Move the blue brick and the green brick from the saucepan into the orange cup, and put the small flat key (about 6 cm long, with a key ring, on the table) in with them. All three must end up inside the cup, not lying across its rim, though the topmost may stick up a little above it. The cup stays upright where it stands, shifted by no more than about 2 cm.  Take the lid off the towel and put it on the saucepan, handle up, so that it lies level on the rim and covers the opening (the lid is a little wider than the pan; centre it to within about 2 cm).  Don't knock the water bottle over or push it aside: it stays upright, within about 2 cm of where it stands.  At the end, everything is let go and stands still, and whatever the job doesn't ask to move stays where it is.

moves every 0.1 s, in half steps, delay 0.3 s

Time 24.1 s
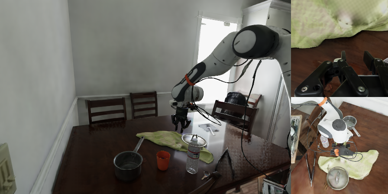C512 R561606470494600499569503428037e600477376

R638532593496498495500e547564567
R578520560e531546545
R530510535494496501500
R499504516494494501500
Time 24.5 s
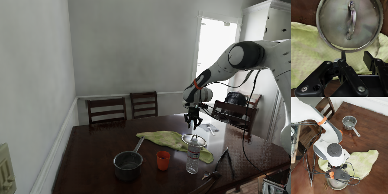C512 R592611492500600502567501426037e608486388

R487498509496494502500
R492498505496494502500
R496498502494496501500
R501500503494496501500
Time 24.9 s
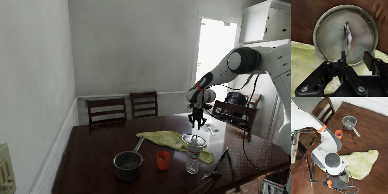C512 R599614497501600502567501426037e610490393

R502502504
R502504504
R501504503
hold
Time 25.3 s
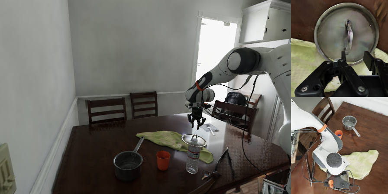C512 R598613497501600500569499427037e610490393

hold
hold
hold
hold
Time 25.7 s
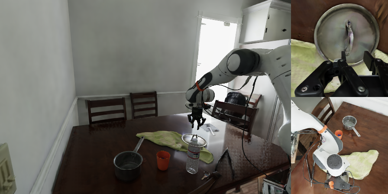C512 R598614498501600499569499428037e611491394

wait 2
R503516499
R505536503500504500500
R506556506
R505572510
R502572515503504502500
R500564519504504500500
R498554518506504501500
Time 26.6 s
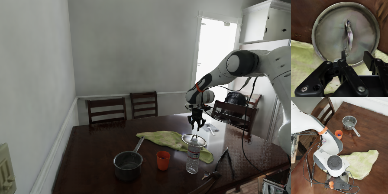C512 R599617497501600498569498427037e611493395

R497546517506504501500
R497530517506504501500
R498518515506504501500
R496508514506504501500
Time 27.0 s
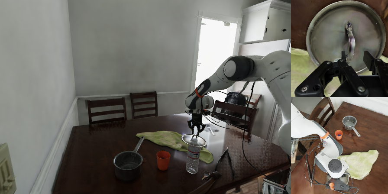C512 R599627497501600497569498427037e611498398

R496504514503504502500
R497504512503504502463
R495504511503504502463
R497506508503504502466
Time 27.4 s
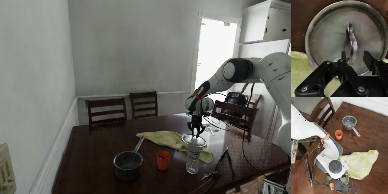C512 R599629498501600498569498427037e611500399

R497506505502502501476
R498504503502502501485
R499504502500502500486
R497504501501500498487
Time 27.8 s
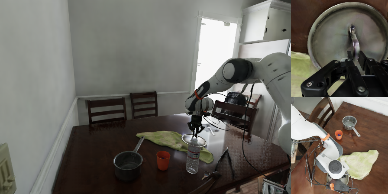C512 R599629499500600499568499427015e611500400

R498504499501500498487
R498502499
R498502499
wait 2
R495478497
R493452493
R473414476500484500490
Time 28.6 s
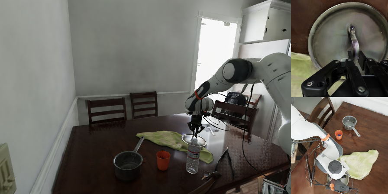C512 R599629499500600500567500426014e611500400

R454378460498468499490
R438346440498456499490
R458368438497464498490
R461364426495460497490
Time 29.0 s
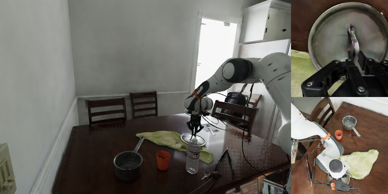C512 R596627500499600501569501428014e610499399

R462366417496454495490
R456358411496448495490
R472386424496460495490
R476390426496464495490
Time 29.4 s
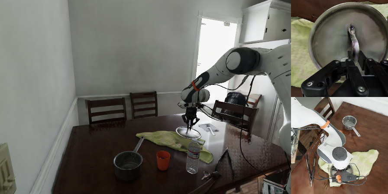C512 R585611496498600502581503441014e608490392

R482396427496464495490
R495420440496472495490
R507440450496480495490
R519458462496486495490
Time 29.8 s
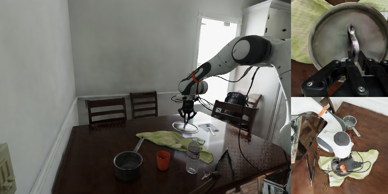C512 R576597490498600502590503457014e608481384

R525470468496490495490
R525474471496492495490
R524472473496492495490
R524472477498494496490
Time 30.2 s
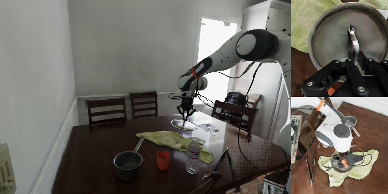C512 R573592486498600502593503463014e608478380

R518476483
R513484491
R505496496
R500504500
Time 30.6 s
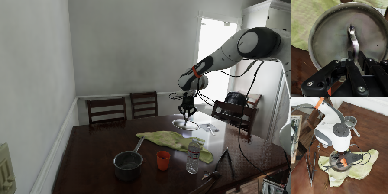C512 R575590484500600500594500466014e608477379

R498508503
R497508505
R496506507
R496504510
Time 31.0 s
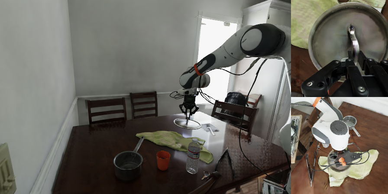C512 R577587482500600500594500467014e609475376

R496504510
R496504510
R496504510
R496504510
R496502510
R496502510
R496500507
R497500505
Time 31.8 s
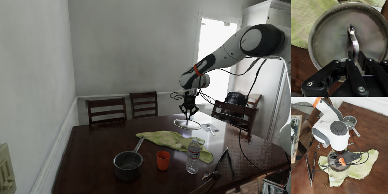C512 R577588482500600499594500467014e609475377

hold
hold
hold
hold
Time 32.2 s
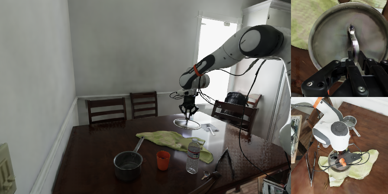C512 R576588483500600500594500467014e609476377

R485500493500498500490e494500499
R446500480500486500490e481500493
R389500459500472500490e461500487
R330500432498454499490e441498477
R284500400498442499490e422498466
R259500373500432500490e413498455
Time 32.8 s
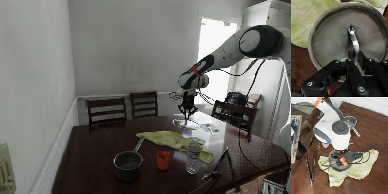C512 R573588482500600500595500470014e607476377

R254498346500426500490e413496443
R268496331499426502490e419496437
R296494328499430502490e431494433
R337492339498438503490e445494437
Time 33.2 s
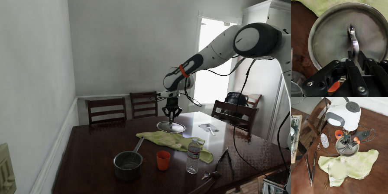C512 R540589467501600500600499499014e596476373

R381490366498450503490e461492445
R430488409496464502490e479492461
R474488455496480502490e496492476
R503488488496492502490
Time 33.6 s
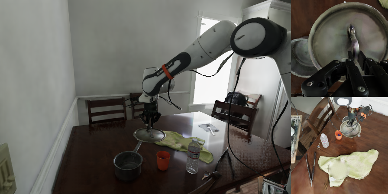C512 R505590440501600501594499535013e584476364

R515488502
R516488501
R510488495
R506488490
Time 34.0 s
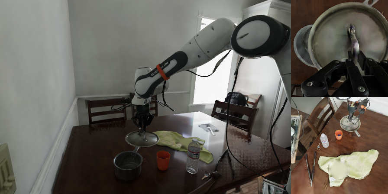C512 R498590432501600501589498546013e581476361

R505488489
R506490490
R509494489
R508498491
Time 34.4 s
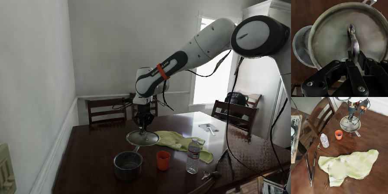C512 R498589433500600500589500546013e581476361

R508502491
R506504494
R504504498
hold
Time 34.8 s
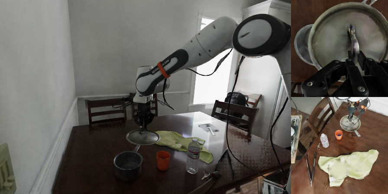C512 R499588432500600500589500546013e582475360

hold
hold
hold
hold
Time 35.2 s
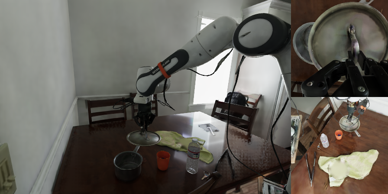C512 R499588432500600499589500546013e582475360

R482510487
R466520472
R446530454503500499490
R433542444
R423550442504504500490
R421560448504506500490
R423562454506506499490e458538518
R428560464506506499490e458540521
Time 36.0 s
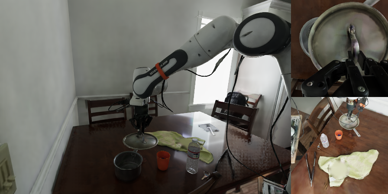C512 R494590424501600499588500548013e580476358

R443544486506506499490
R454546502504506500490
R462548512504506500490
R466550512506504501490
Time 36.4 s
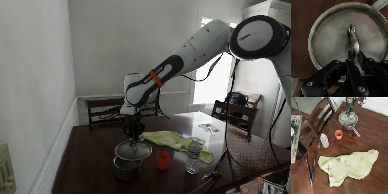C512 R485597413502600499588499548013e576478357

R469542511506504501490
R472540511504504500490
R474536512504504500490
R475534513504504500490
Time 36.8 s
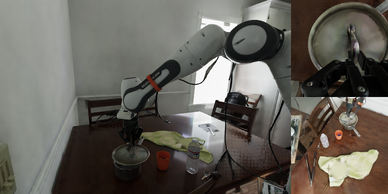C512 R483602412502600499588499548013e573481358

R474534515504504500490
R475530513504504500490
R475530513506504501490
R475530513505504503490
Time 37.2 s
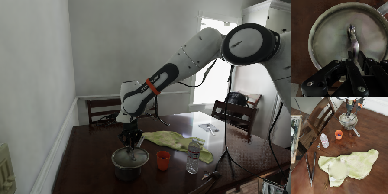C512 R482605412502600499588499548013e572482359

R475532513503504502490
R479528511504504500490
R479524511504504500490
R478520512504504500490
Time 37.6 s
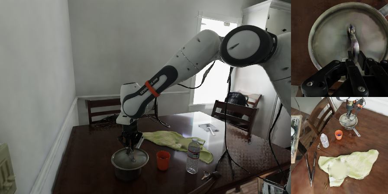C512 R482608412502600500588499548013e571483360

R478516512504504500490
R478516512503504502520
R478516512504504500520
R480514509503504502520
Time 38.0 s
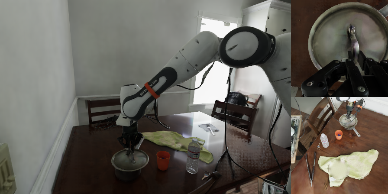C512 R482609412502600499588499548013e570484360

R487514506502504501512
R495512504
R501510503
R502504504
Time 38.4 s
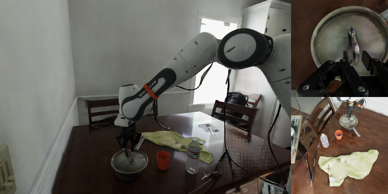C512 R479610413501600502588498547032e569485361

hold
R503496499
R502496497
R502496497
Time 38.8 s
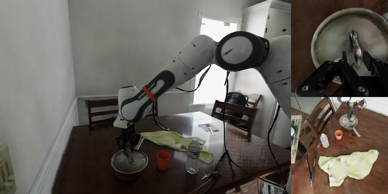C512 R479611414501600501589498546033e568487362

R502498497
R504498498
R504498498
R504498498
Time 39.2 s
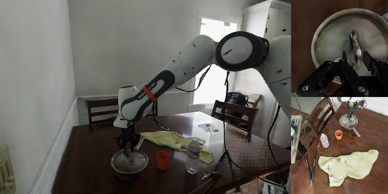C512 R479611414501600501589499546033e569487362

R504498498
R504498498
R504498498
R504498498
R504498498
R504498498
R504498498
R504498498
R504498498
R503498499
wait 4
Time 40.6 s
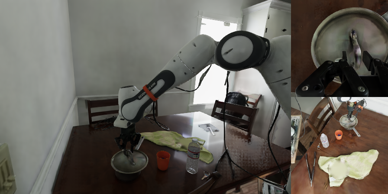C512 R479611413501600501589499546033e569486362

hold
R506476501
R511450502
R547428508497510501500
R586414514493522500500
R608422516490530501500
R615432513487534501500
R608446504486532503500
